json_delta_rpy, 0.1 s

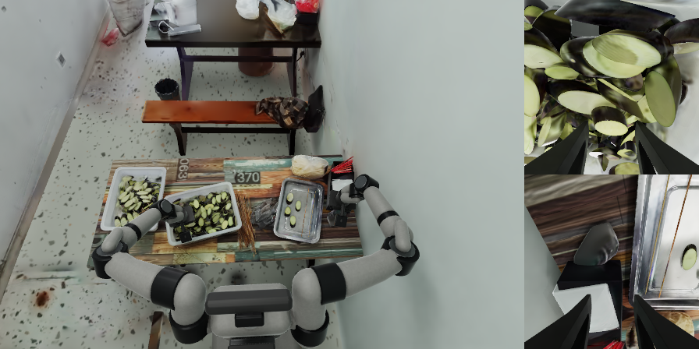R 406 -364 184, 8 -2 -100, 25 97 0, 35. L 415 289 83, 17 5 -98, -28 96 0, 38. Camera -85 -16 1310, 51 -3 -86, -5 -100 1

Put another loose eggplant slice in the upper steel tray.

{"left": {"position": {"x": -0.2, "y": 0.1, "z": -1.8}}}
